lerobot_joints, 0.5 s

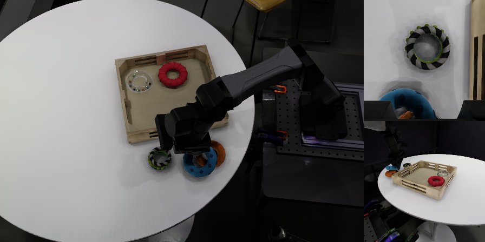R joints 29 127 118 -64 5 11, 404 218 39, 29 7 -95, 30 -95 3, 26. Camera 402 740 1071, 4 -51 -86, -100 -9 0
{"j1.pos": 29.1, "j2.pos": 126.9, "j3.pos": 117.9, "j4.pos": -64.1, "j5.pos": 4.8, "j6.pos": 10.6, "grip.pos": 35}

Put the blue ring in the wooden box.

{"j1.pos": 27.6, "j2.pos": 118.7, "j3.pos": 116.7, "j4.pos": -54.9, "j5.pos": 2.7, "j6.pos": 10.4, "grip.pos": 13}
